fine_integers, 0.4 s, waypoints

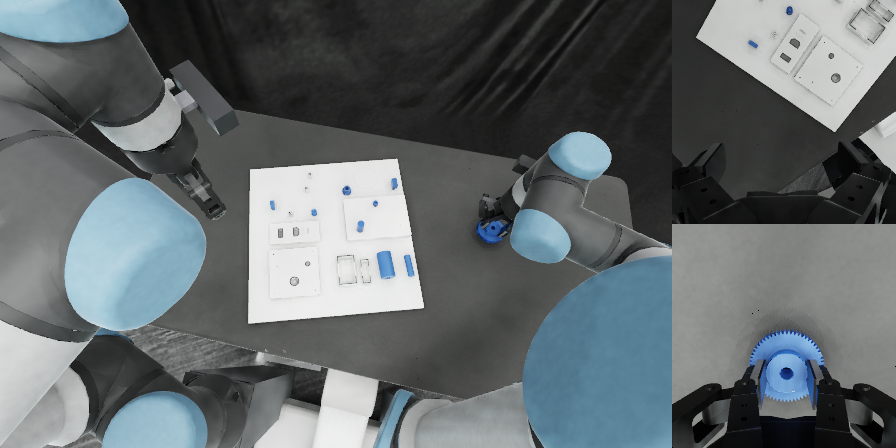R 483 -280 49, 0 0 -100, -34 -94 0, 31. L 333 261 323, 0 2 -100, -64 -77 -2, 85. Camera 143 26 758, 37 7 -93, 18 -98 0
48336,-27968,4867,-30932,5387,25,3094,33269,26137,32290,-29395,10567,40,8496

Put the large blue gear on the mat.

45921,-30828,4261,-30931,5389,-23,6,33263,26139,32280,-29395,10568,44,8497
